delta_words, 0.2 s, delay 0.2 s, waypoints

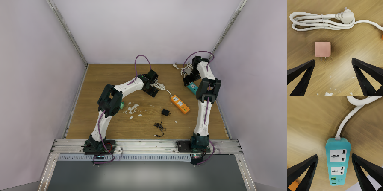R 385 813 612, 0 100 6, 85 -3 53, 78. L 46 793 515, 21 93 32, 82 2 -58, 86. Camera 849, 0 86 51, 100 0 0

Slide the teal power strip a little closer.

R right 1 down 1 away 8 tipaway 1 close 1 L left 14 up 17 away 5 tipaway 2 tipright 2
